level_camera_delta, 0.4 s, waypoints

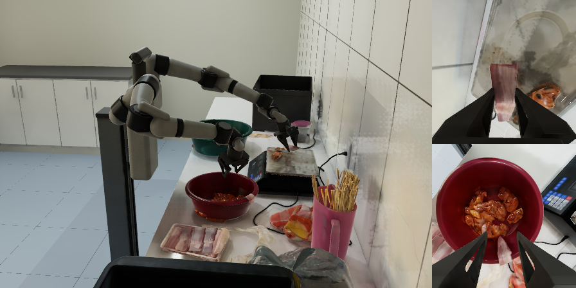R 57 681 1542, -14 94 32, 82 -7 56, 55. L 348 697 1856, 37 92 -13, -90 33 -27, 35. Camera 847, 0 34 94, 100 0 0

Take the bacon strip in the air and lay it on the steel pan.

R491509493489493499501 L505510499505497499498
